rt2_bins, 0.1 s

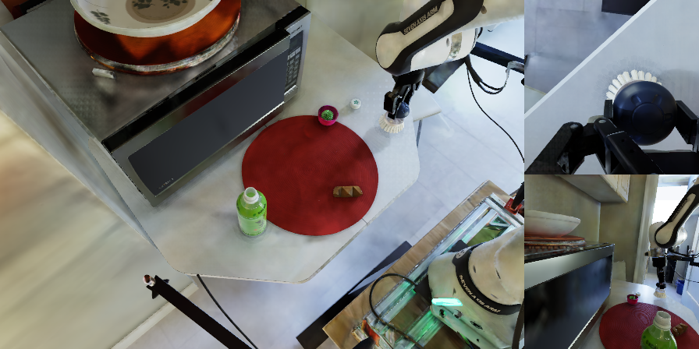R 390 -250 82, -22 0 -98, -7 100 2, 59. Camera 191 410 826, 34 -29 -89, -64 -77 0

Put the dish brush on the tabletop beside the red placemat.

0 128 128 126 128 128 128 200
